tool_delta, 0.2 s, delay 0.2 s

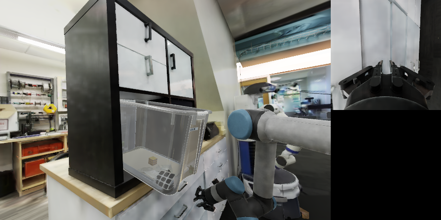R 156 517 803, -52 62 59, 50 78 -38, 22. Camera 281, 0 -4 100, 100 6 0

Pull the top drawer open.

R488481469501500500500
